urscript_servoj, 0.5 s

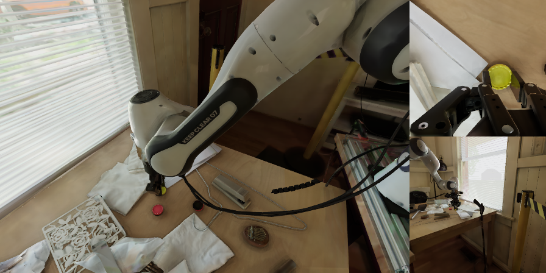R joints 19 61 -11 -81 14 141 -4, 697 126 15, 0 0 -100, -14 99 0, 30. Camera 471 481 580, 18 -75 -64, -97 -26 4
servoj([0.3353, 1.0638, -0.1963, -1.4100, 0.2487, 2.4571, -0.0757])
rq_move(167)

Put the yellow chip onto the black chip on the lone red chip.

servoj([0.3752, 0.8005, -0.1698, -1.7798, 0.1963, 2.5801, -0.3064])
rq_move(255)
